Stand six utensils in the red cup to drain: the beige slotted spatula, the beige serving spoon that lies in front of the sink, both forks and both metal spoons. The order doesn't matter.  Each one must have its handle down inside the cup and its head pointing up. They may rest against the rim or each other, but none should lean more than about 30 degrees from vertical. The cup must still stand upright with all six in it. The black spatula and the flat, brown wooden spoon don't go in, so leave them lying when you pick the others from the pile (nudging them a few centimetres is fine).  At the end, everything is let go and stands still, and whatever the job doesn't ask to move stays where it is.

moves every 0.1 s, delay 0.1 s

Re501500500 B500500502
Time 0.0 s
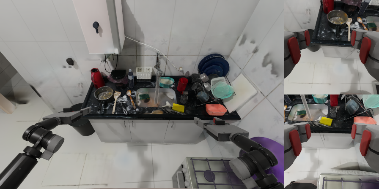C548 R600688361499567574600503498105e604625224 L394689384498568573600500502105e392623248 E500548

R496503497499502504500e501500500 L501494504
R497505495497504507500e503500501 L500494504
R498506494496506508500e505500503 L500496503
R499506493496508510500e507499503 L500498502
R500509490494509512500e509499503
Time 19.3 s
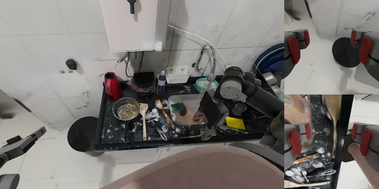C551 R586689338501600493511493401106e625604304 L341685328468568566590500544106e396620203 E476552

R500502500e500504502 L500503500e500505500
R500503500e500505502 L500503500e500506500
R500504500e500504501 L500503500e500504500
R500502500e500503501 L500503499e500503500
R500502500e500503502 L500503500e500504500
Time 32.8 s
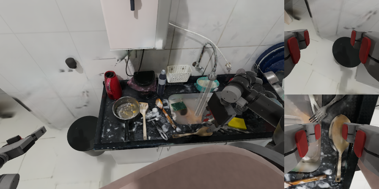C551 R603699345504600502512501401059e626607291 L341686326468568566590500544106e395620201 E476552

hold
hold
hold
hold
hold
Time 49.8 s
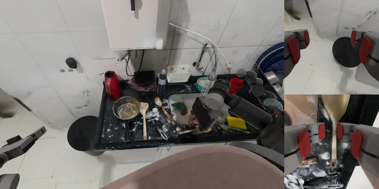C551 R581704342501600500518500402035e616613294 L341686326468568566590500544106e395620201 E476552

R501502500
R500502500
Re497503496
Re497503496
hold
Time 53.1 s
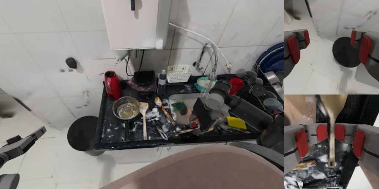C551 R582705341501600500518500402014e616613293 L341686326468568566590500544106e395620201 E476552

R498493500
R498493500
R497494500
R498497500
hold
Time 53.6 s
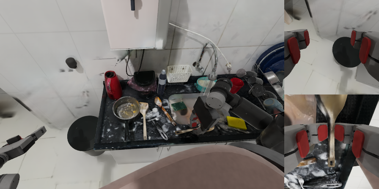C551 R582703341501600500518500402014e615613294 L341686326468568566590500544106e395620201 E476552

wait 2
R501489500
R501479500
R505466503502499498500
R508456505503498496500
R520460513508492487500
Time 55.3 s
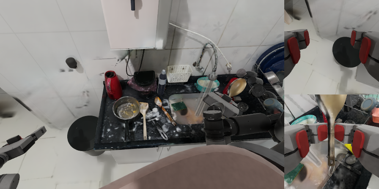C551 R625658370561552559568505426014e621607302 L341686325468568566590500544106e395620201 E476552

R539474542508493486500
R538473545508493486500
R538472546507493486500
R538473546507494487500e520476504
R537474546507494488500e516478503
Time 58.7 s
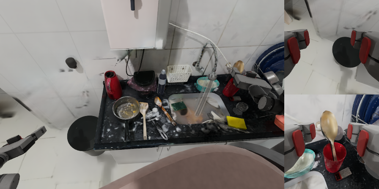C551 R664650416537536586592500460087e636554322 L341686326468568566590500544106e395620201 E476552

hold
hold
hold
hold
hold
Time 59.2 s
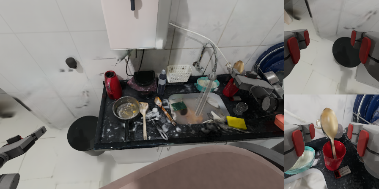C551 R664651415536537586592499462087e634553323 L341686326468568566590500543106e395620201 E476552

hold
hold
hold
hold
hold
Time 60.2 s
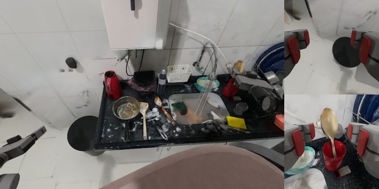C551 R664651415536537586592499462088e634553323 L341686326468568566590500543106e395620201 E476552

hold
hold
hold
hold
hold
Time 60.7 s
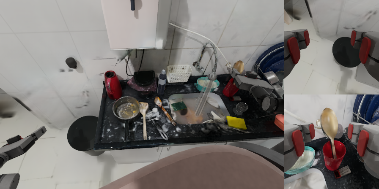C551 R664651415536537586592499462088e634553323 L341686326468568566590500543106e395620201 E476552

hold
hold
hold
hold
hold
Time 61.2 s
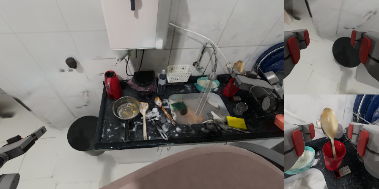C551 R664651415536537586592499462089e634553323 L341686326468568566590500543106e395620201 E476552

hold
hold
hold
hold
hold
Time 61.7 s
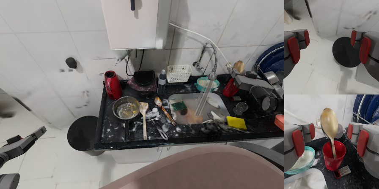C551 R664651415536537586592499462088e634553323 L341686326468568566590500543106e395620201 E476552

hold
hold
hold
hold
hold
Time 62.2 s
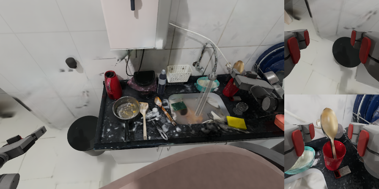C551 R664651415536537586592499462088e634553323 L341686326468568566590500543106e395620201 E476552

hold
hold
hold
hold
hold
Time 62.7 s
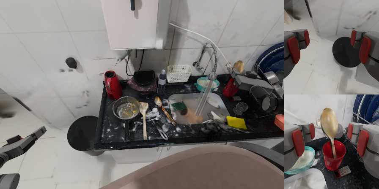C551 R664651415536537586592499462088e634553323 L341686326468568566590500543106e395620201 E476552

hold
hold
hold
hold
hold
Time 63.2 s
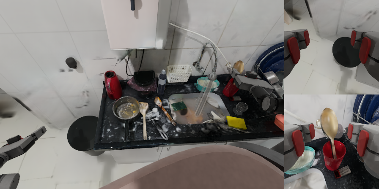C551 R664651415536537586592499462088e634553323 L341686326468568566590500543106e395620201 E476552

hold
hold
hold
hold
hold
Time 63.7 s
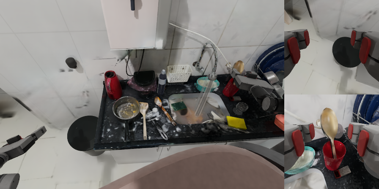C551 R664651415536537586592499462089e634553323 L341686326468568566590500543106e395620201 E476552

hold
hold
hold
hold
hold
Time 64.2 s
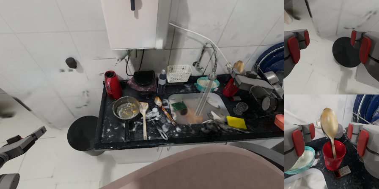C551 R664651415536537586592499462088e634553323 L341686326468568566590500543106e395620201 E476552

hold
hold
hold
hold
hold
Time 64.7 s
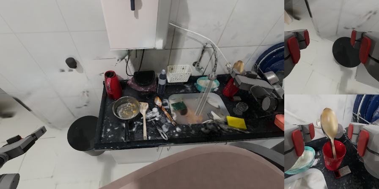C551 R664651415536537586592499462088e634553323 L341686326468568566590500543106e395620201 E476552

hold
hold
hold
hold
hold
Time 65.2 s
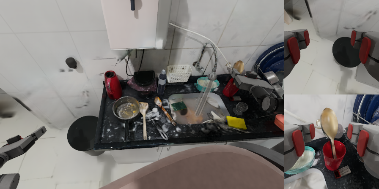C551 R664651415536537586592499462088e634553323 L341686326468568566590500543106e395620201 E476552

hold
hold
hold
hold
hold
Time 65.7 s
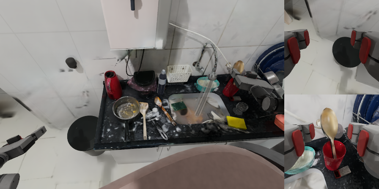C551 R664651415536537586592499462087e634553323 L341686326468568566590500543106e395620201 E476552

hold
hold
hold
hold
hold
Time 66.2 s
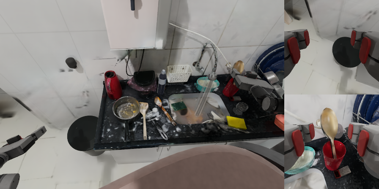C551 R664651415536537586592499462089e634553323 L341686326468568566590500543106e395620201 E476552

hold
hold
hold
hold
hold
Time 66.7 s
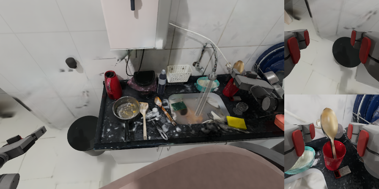C551 R664651415536537586592499462088e634553323 L341686326468568566590500543106e395620201 E476552

hold
hold
hold
hold
hold
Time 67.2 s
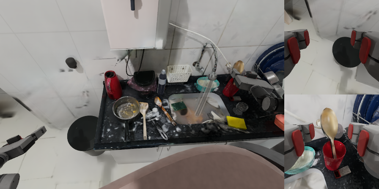C551 R664651415536537586592499462088e634553323 L341686326468568566590500543106e395620201 E476552

hold
hold
hold
hold
hold
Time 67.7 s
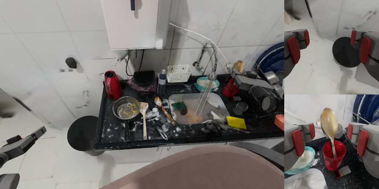C551 R664651415536537586592499462088e634553323 L341686326468568566590500543106e395620201 E476552

hold
hold
hold
hold
hold
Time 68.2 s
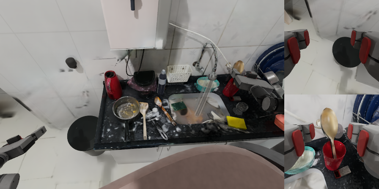C551 R664651415536537586592499462087e634553323 L341686326468568566590500543106e395620201 E476552

hold
hold
hold
hold
hold
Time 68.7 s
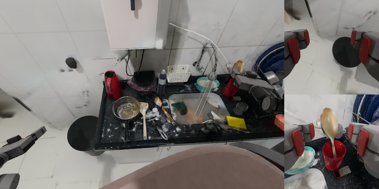C551 R664651415536537586592499462089e634553323 L341686326468568566590500543106e395620201 E476552

hold
hold
hold
hold
hold
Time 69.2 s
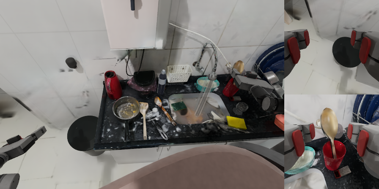C551 R664651415536537586592499462088e634553323 L341686326468568566590500543106e395620201 E476552

hold
hold
hold
hold
hold
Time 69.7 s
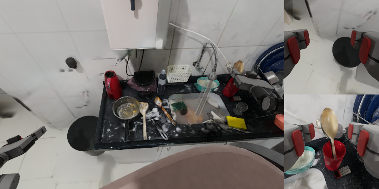C551 R664651415536537586592499462088e634553323 L341686326468568566590500543106e395620201 E476552

hold
hold
hold
hold
hold
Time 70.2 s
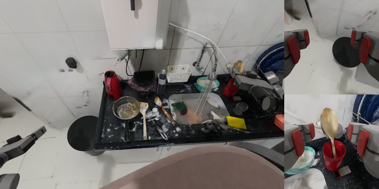C551 R664651415536537586592499462088e634553323 L341686326468568566590500543106e395620201 E476552

hold
hold
hold
hold
hold
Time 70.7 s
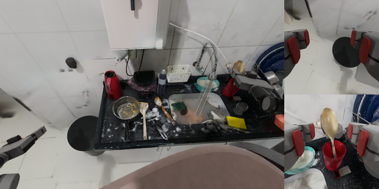C551 R664651415536537586592499462087e634553323 L341686326468568566590500543106e395620201 E476552

hold
hold
hold
hold
hold
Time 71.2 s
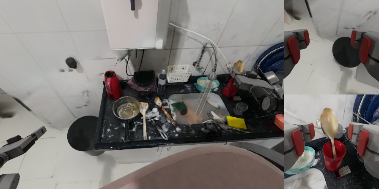C551 R664651415536537586592499462088e634553323 L341686326468568566590500543106e395620201 E476552

hold
hold
hold
hold
hold
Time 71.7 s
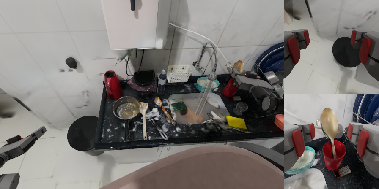C551 R664651415536537586592499462088e635553323 L341686326468568566590500543106e395620201 E476552

hold
R502500508501498498500
R503499516502496496500
R504498521502494495500
R506499522501493494500
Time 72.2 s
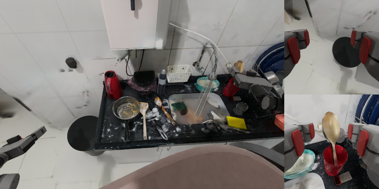C551 R664649421533534588594497466088e637555321 L341686326468568566590500543106e395620201 E476552

R506498523502494495500
R505499523502494496500
R506502518501497497500
R507503515501499498500
R506504512
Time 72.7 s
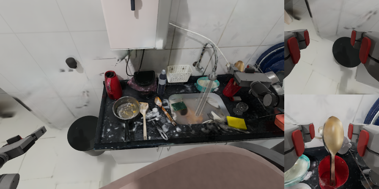C551 R667651432527530592596488476089e643565312 L341686326468568566590500543106e395620201 E476552

R505504512
R503504512
R503503512
R502501507
hold
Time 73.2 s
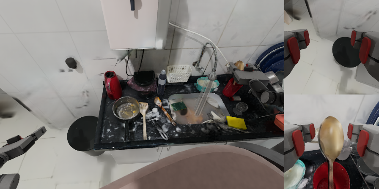C551 R670652438527529592596489475087e645574307 L341686326468568566590500543106e395620201 E476552

hold
hold
hold
hold
hold
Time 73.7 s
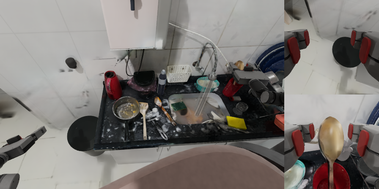C551 R670652438527529592596489475088e644574307 L341686326468568566590500543106e395620201 E476552

hold
hold
hold
hold
hold
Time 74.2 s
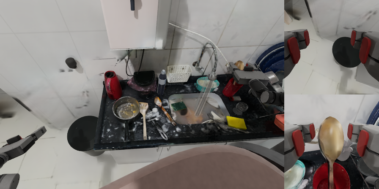C551 R670652438527529592596489475088e644574307 L341686326468568566590500543106e395620201 E476552

hold
hold
hold
hold
hold
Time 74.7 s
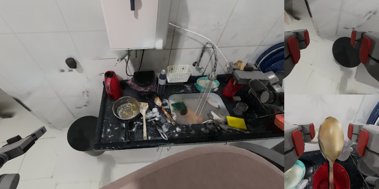C551 R670652438527529592596489475088e644574307 L341686326468568566590500543106e395620201 E476552

hold
hold
hold
hold
hold
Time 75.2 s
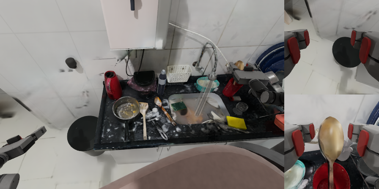C551 R670652438527529592596489475089e644574307 L341686326468568566590500543106e395620201 E476552

hold
hold
hold
hold
hold
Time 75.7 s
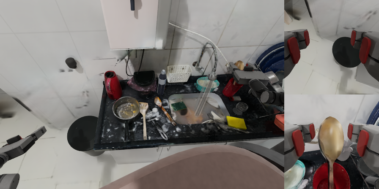C551 R670652438527529592596489475087e644574307 L341686326468568566590500543106e395620201 E476552

hold
hold
hold
hold
hold
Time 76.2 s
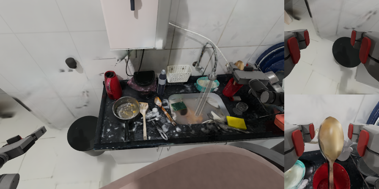C551 R670652438527529592596489475089e644574307 L341686326468568566590500543106e395620201 E476552

hold
hold
hold
hold
hold
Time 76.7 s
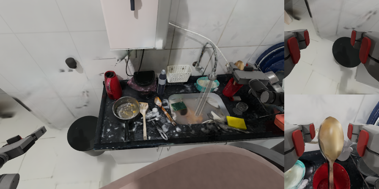C551 R670652438527529592596489475088e644574307 L341686326468568566590500543106e395620201 E476552

hold
hold
hold
hold
hold
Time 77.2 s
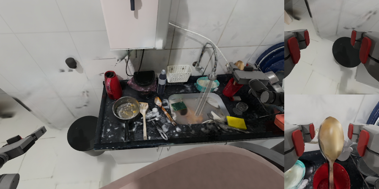C551 R670652438527529592596489475088e644574307 L341686326468568566590500543106e395620201 E476552

hold
hold
hold
hold
hold
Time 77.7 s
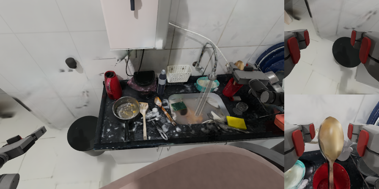C551 R670652438527529592596489475088e644574307 L341686326468568566590500543106e395620201 E476552

hold
hold
hold
hold
hold
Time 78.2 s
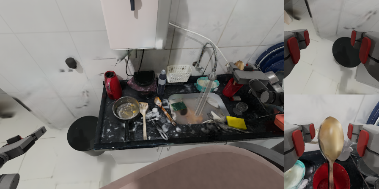C551 R670652438527529592596489475087e644574307 L341686326468568566590500543106e395620201 E476552

hold
hold
hold
hold
hold
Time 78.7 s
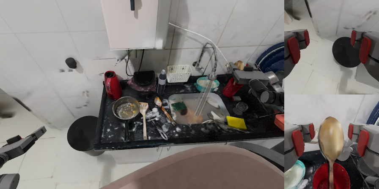C551 R670652438527529592596489475088e644574307 L341686326468568566590500543106e395620201 E476552

R500501501500503499500
R500501502500506498500
R498501502500506499495
R498501502500506499494
R499500501500504500493
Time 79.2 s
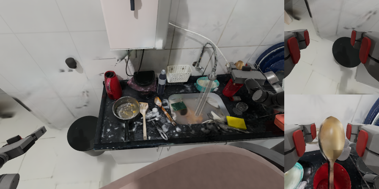C551 R670653439535528589594485468081e643578307 L341686326468568566590500543106e395620201 E476552

R498500500501501501495
R500500500500500500494
R500501500500500500495
hold
R500500500
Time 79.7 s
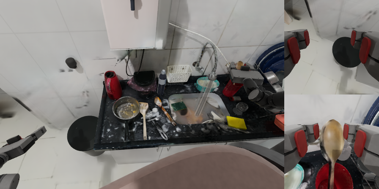C551 R670653439537528589593486466066e642580307 L341686326468568566590500543106e395620201 E476552

hold
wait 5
R501500500500500500516
R500501500499499500516
R500501501498496500507
R501500502498493501500
